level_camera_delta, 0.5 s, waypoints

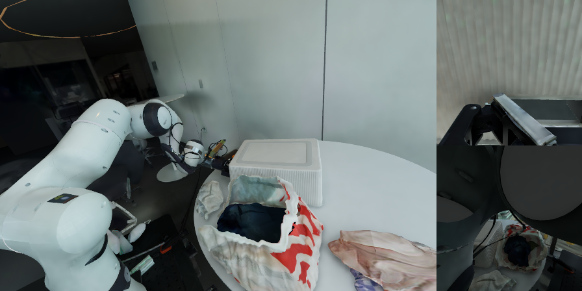R 30 512 791, 87 29 -39, -41 0 -91, 70. Camera 557, -8 40 91, 98 20 0

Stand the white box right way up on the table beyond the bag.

R527388490507500518517
